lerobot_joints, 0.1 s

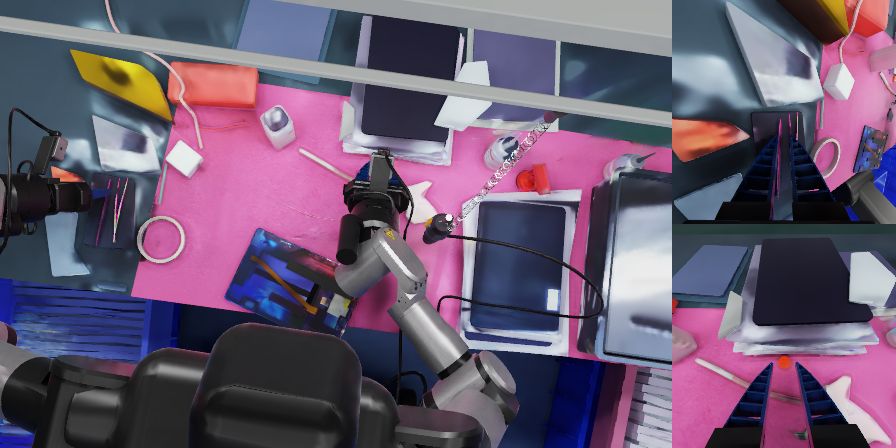R joints -20 -21 41 -94 14 57 -35, 462 -109 45, 73 2 -69, 3 -100 0, 33. L joints -12 61 -18 -56 -72 -62 -58, 334 423 34, 28 -47 -83, 4 -86 50, 15. Camera 152 -68 1417, 14 2 -99, 15 -99 0
{"right_j1.pos": -20.2, "right_j2.pos": -21.2, "right_j3.pos": 41.1, "right_j4.pos": -93.7, "right_j5.pos": 13.5, "right_j6.pos": 57.4, "right_j7.pos": -34.6, "right_grip.pos": 32, "left_j1.pos": -12.1, "left_j2.pos": 61.4, "left_j3.pos": -18.5, "left_j4.pos": -56.4, "left_j5.pos": -72.0, "left_j6.pos": -61.5, "left_j7.pos": -58.3, "left_grip.pos": 15}

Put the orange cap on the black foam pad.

{"right_j1.pos": -20.1, "right_j2.pos": -21.2, "right_j3.pos": 41.2, "right_j4.pos": -93.7, "right_j5.pos": 13.6, "right_j6.pos": 57.5, "right_j7.pos": -34.6, "right_grip.pos": 32, "left_j1.pos": -11.4, "left_j2.pos": 62.0, "left_j3.pos": -18.2, "left_j4.pos": -58.0, "left_j5.pos": -72.0, "left_j6.pos": -61.4, "left_j7.pos": -59.2, "left_grip.pos": 15}
